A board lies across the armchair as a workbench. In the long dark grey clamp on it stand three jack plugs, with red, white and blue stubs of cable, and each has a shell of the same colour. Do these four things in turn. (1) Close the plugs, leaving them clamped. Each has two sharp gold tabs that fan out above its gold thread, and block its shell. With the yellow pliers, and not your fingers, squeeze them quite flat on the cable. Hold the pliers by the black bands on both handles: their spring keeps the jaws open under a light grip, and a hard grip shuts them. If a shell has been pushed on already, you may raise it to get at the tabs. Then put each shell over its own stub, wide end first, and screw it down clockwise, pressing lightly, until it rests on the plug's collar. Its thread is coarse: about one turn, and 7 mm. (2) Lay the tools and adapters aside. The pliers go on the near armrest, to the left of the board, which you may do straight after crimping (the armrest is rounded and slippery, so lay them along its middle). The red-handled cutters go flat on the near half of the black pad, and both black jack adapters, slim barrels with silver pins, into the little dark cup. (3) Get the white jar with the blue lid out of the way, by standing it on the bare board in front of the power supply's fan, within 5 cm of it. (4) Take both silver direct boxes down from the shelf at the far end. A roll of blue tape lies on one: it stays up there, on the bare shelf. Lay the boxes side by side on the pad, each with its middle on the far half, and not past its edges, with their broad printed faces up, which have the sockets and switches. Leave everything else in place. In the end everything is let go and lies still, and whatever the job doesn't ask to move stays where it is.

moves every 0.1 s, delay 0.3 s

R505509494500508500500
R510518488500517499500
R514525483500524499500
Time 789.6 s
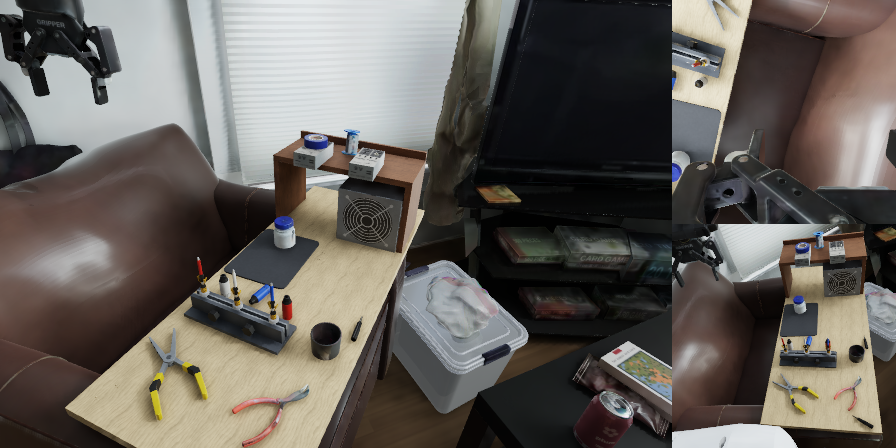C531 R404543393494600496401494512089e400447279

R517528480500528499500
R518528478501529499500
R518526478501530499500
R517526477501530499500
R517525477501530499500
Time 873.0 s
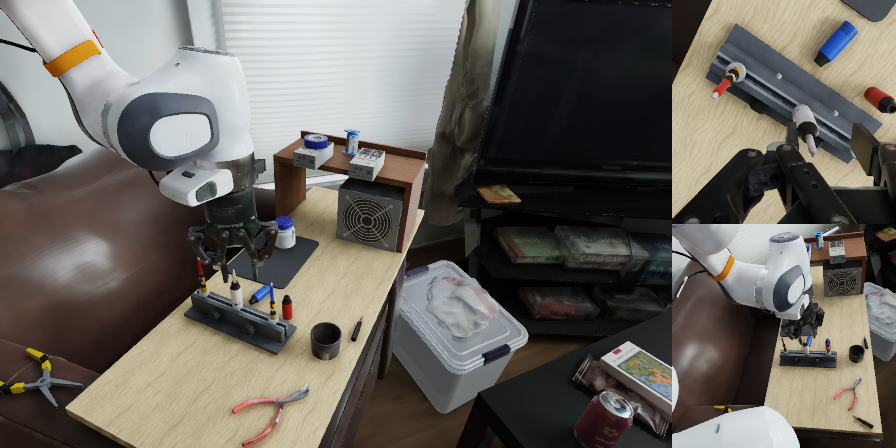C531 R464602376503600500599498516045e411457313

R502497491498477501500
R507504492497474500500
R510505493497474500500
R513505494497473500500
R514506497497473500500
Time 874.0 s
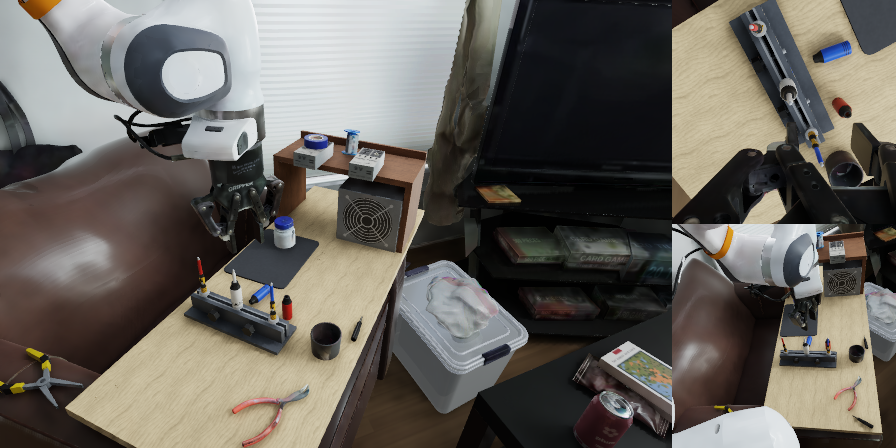C531 R468591376501600503574498568045e413451301

R515509502497474501500
R514509503497474501500
R514509503497474501500
R513509503497474501500
R514509503497474502500
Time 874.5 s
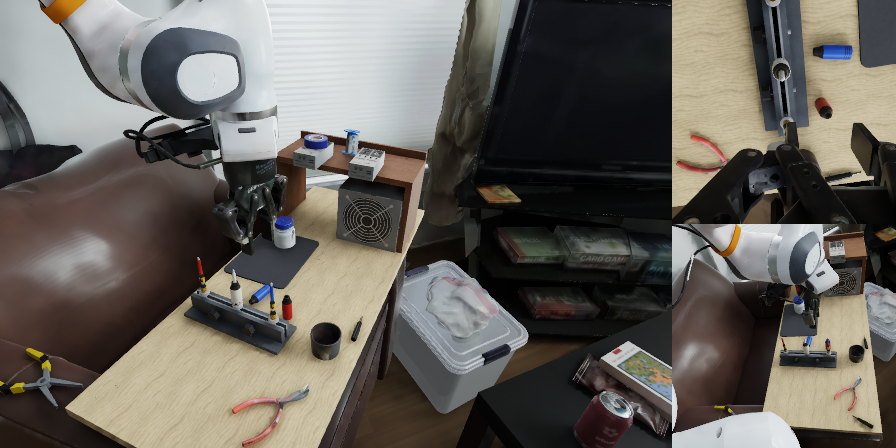C531 R473591377501600502546497589045e415453304

R513509503497474502500
R513509503497474502500
R512510503497474502500
R511511502498474502500
R510513502498474502500
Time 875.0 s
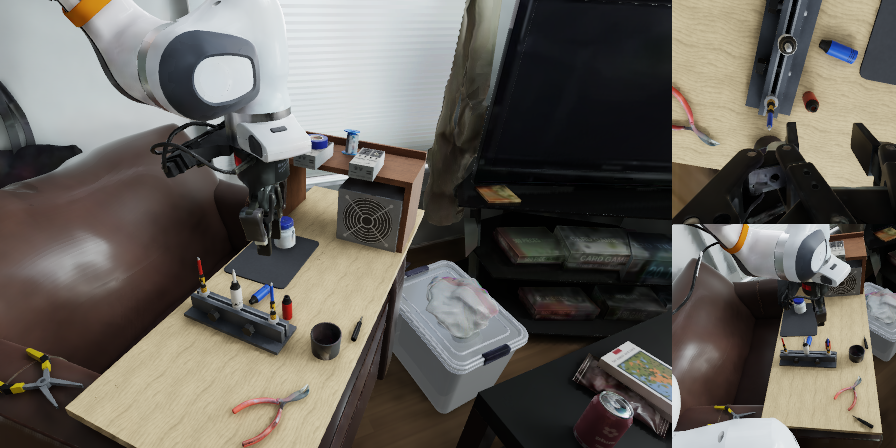C531 R478592378502600502512498599045e416454306

R510514502498474502500
R509515502498474501500
R508515503498474501500
R507516503498474501500
R507517503498474501500
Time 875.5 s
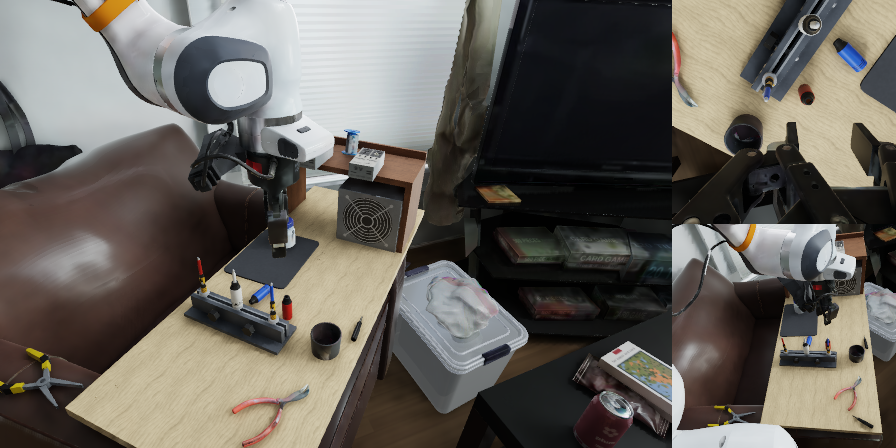C531 R481593378501600501477499597045e418455308

R507519502499474501500
R507520502499474501500
R506521502499474500500
R506521503500474500500
R505521504500474500500
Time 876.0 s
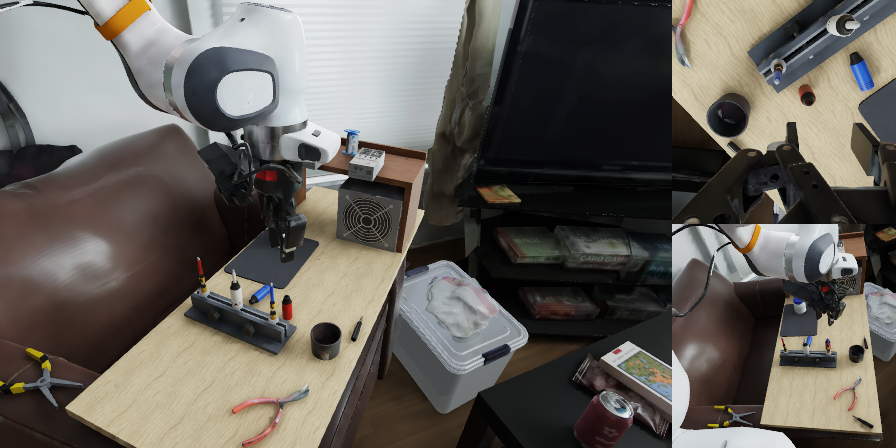C531 R482597378500600500445500583045e421457310

R505521503500474500500
R506521503500474500500
R506521503500473500500
R506524503500480499500
R506525502500487499500
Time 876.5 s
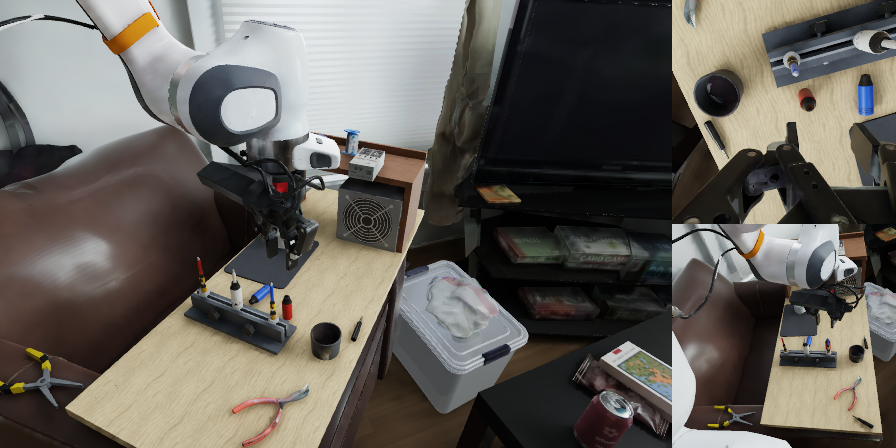C531 R482601378500600500420500559045e423458313

R505524502500492499500
R505523502500495500500
R505521502500497500500
R506519503500497500500
R505519503
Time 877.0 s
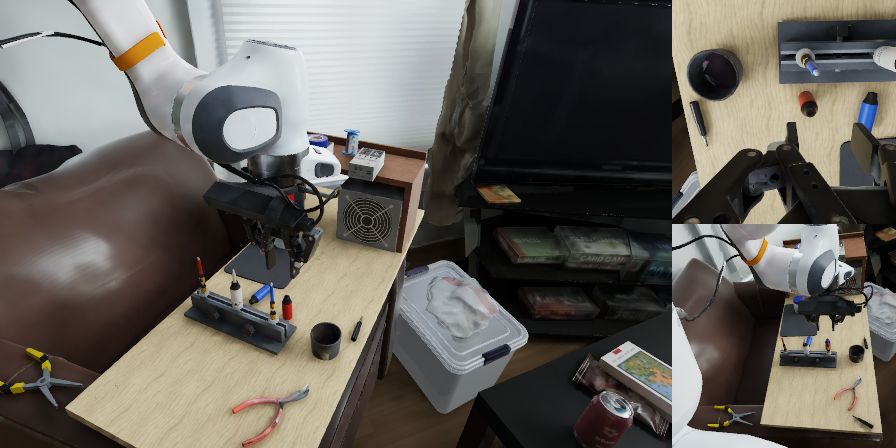C531 R482606378500600500410500543045e425460315

R505519503
R505516503
R505513503
R504511503
R504509503
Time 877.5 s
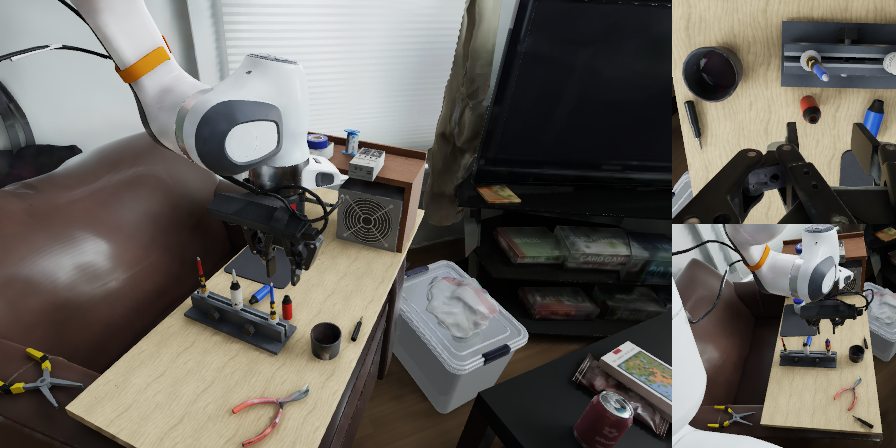C531 R482610378500600499408500540045e427462317

R504509503
R504508502
R503507502
R501504501
hold
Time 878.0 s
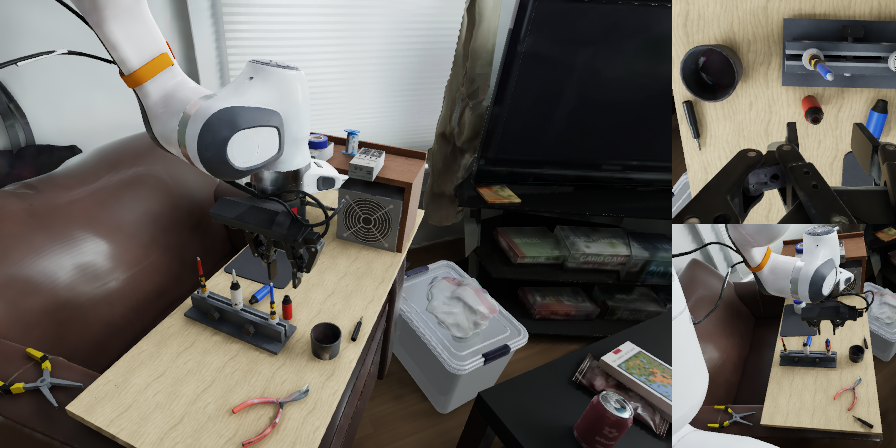C531 R483612379500600500408500540045e428463318

hold
R499498500
R499498500
R499498499
R499498499
